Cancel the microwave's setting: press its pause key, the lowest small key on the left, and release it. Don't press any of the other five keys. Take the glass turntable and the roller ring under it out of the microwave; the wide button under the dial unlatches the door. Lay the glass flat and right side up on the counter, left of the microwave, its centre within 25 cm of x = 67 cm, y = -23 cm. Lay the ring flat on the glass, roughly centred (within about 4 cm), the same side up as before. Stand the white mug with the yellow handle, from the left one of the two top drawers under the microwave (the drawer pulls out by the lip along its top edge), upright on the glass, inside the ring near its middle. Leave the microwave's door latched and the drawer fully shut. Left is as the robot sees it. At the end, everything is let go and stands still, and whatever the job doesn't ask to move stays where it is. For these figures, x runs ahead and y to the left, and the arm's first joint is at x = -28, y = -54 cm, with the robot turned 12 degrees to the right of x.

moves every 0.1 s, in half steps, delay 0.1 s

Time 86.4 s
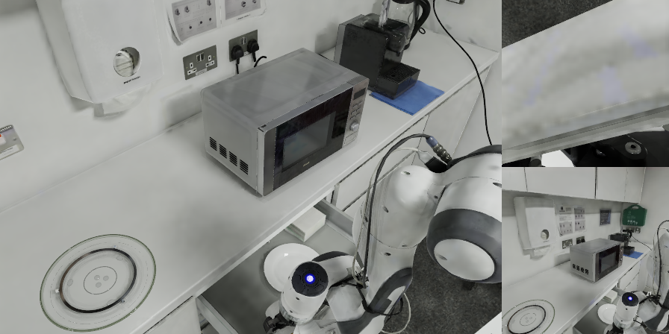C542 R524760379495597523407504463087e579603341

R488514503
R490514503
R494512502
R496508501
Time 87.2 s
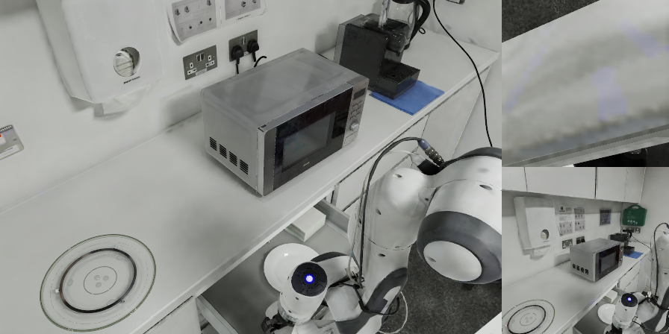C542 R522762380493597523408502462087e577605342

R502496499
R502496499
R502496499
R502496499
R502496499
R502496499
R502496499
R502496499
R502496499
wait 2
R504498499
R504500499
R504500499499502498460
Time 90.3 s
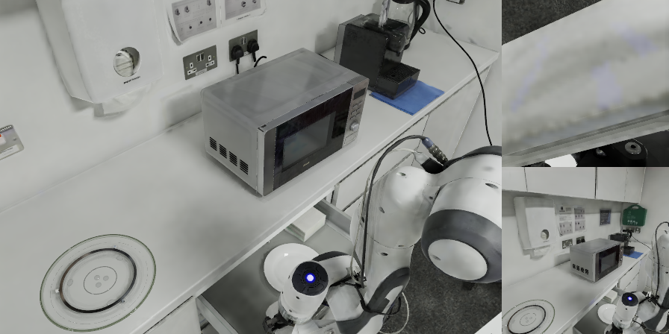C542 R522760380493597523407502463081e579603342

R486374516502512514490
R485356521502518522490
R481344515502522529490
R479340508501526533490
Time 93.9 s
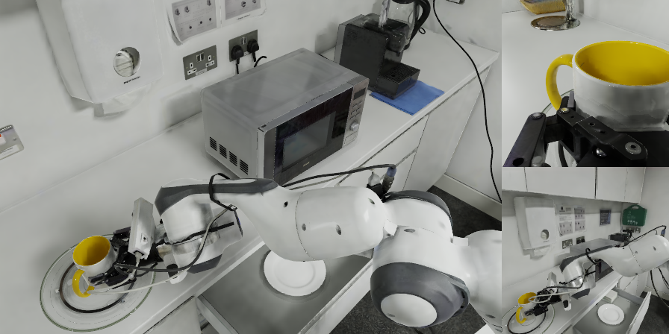C542 R408693379405530489488499599081e558625338

R466550526497506513490
R473536524497506511490
R479526520497506511490
R480520518497504511490
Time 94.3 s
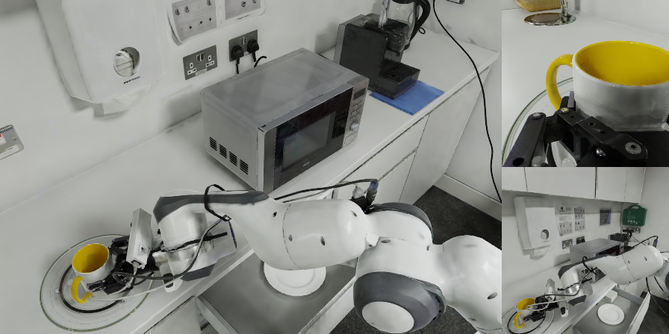C542 R404702381405528490489499599081e555633340

R483514515497504511490
R484508517496504509490
R486504516496504509490
R486504516498504509490
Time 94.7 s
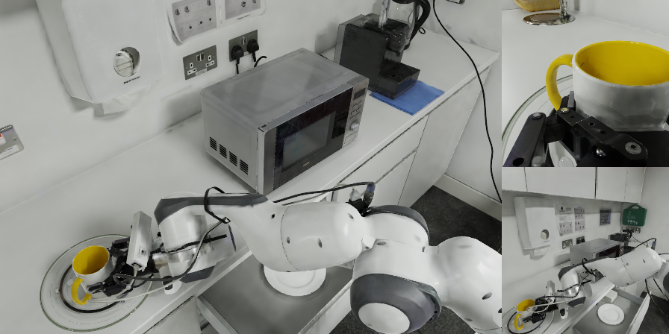C542 R404703381404527490489499599081e554635340

R487504514498504507490
R487504514498504507490
R489504513498504507490
R492504510497504505490
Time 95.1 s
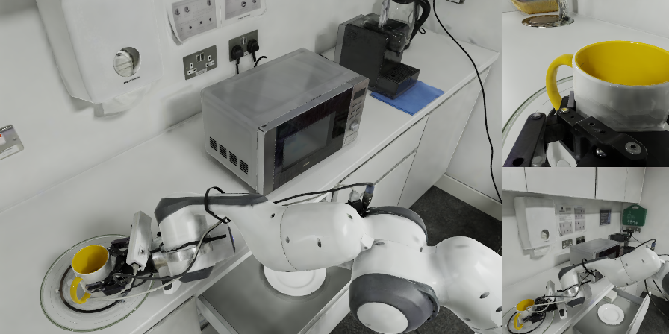C542 R403703382404525490490499599081e554636341

R495504505
R498504501
R501504498
R501504498
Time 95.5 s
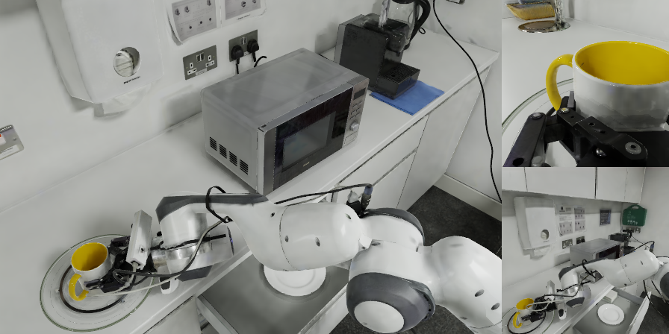C542 R402703383403523491491500600081e553638342

R503504497
R503504497
R503504497
R503504497
R503504497
R503504497
R503504497
R503504497
R503504497
R503504497
R503504497
R503504497
R503504497
R503504497501498498514
R503504497501498498506
R503504497501498498506
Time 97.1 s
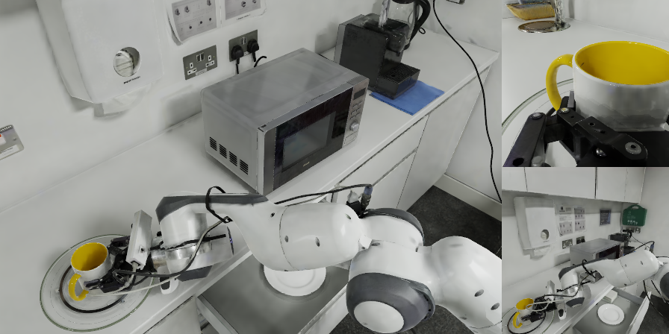C542 R402703383403523491491500600083e553638342

hold
R501496504
R501494504
R501494504
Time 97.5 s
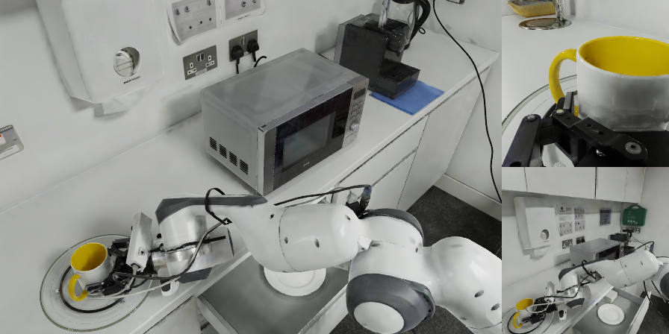C542 R402705383403524491491500600087e553638342

R501494502
R501494502
R500496500
hold
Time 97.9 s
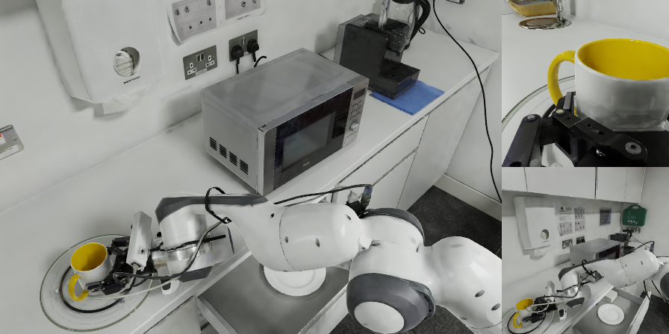C542 R402704383403524491491499600087e553638342

R515498500
R532494502
R553486504
R571476508
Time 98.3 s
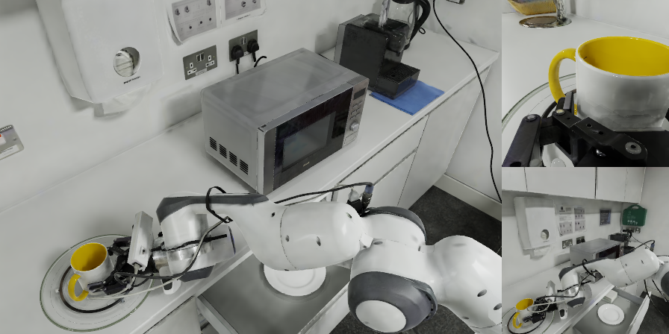C542 R404704383404525491491499600087e554635342

R593464506
R611456503502500506500
R635462486511492503500
R653468469520484499500
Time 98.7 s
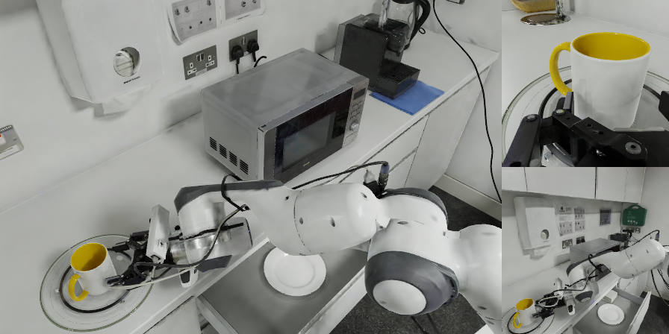C542 R415702386404527491490499600087e561625343

R666474455528476497500
R674478445531472494500
R677482442533468493500
R677484442535468493500
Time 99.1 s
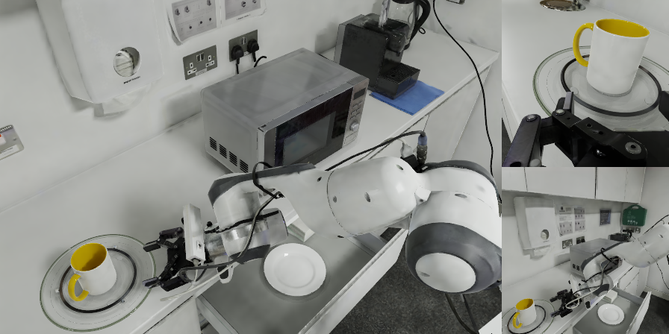C542 R437700382407532485480487597087e573609341

R673492443537468492460
R669498444538468494460
R663508443536468494460
R660514446536466494460
